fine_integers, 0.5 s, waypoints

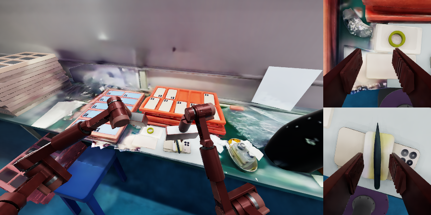R 594 -93 75, 26 3 -97, 8 -100 -1, 34. L 666 151 131, 42 -9 -90, -20 -98 0, 39. Base. Camera 219 0 646, 77 0 -64, 0 -100 0
59370,-9329,7538,-30951,-1299,-4049,3354,66590,15108,13139,30069,-3072,6723,3900,0,0,0

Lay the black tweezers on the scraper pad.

59190,-10595,8708,-30930,-1352,-4535,3400,66594,15094,13140,30068,-3069,6727,4002,0,0,5
